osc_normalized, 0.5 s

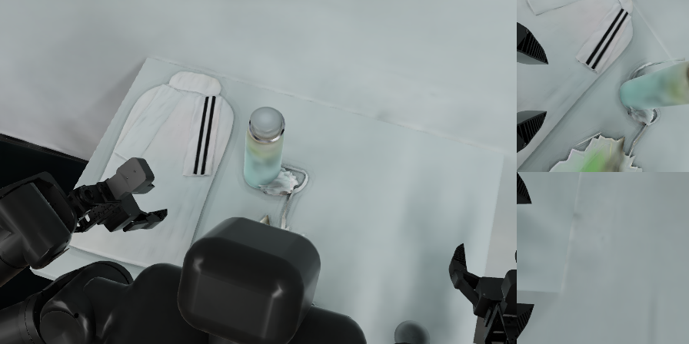R 369 -347 957, 94 22 -25, 23 -97 2, 94. L 301 279 890, 59 -28 -76, -65 -73 -23, 51. Camera -218 -100 2011, 49 16 -86, 30 -95 0

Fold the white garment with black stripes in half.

[0.000, 0.000, 0.000, 0.000, 0.000, 0.000, -1.00, -0.127, 0.079, -0.115, 0.137, 0.057, -0.212, -0.07]
